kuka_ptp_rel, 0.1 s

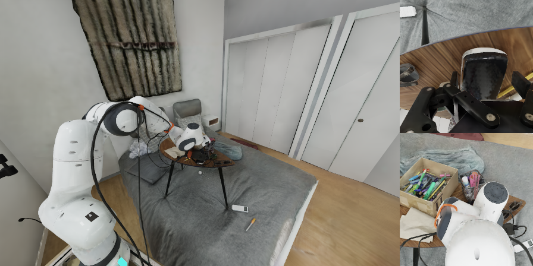R joints 3 23 -15 -118 27 157 -36, 665 -126 24, 37 3 -93, -9 100 0, 82. Camera -80 -462 614, 83 38 -41, 41 -91 -1

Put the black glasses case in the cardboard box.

GRIP(82.3)
